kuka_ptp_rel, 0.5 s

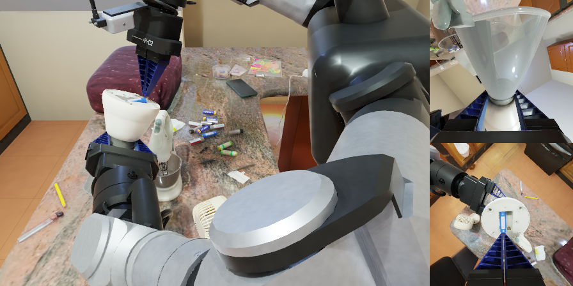R joints -119 -35 58 -78 -101 91 -71, 389 82 320, 22 32 -92, 85 -53 2, 4. L joints -63 92 -83 -107 41 -40 -103, 431 132 237, 48 -87 -11, 82 40 41, 54. Camera 146 585 588, 17 -79 -59, -98 -21 0

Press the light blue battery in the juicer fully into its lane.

R: PTP_REL {A1 0.59, A2 0.91, A3 0.63, A4 0.45, A5 0.79, A6 -0.93, A7 -0.15}
R: GRIP(2.7)
L: PTP_REL {A1 0.00, A2 0.00, A3 -0.06, A4 0.05, A5 0.01, A6 0.07, A7 0.00}
L: GRIP(12.8)
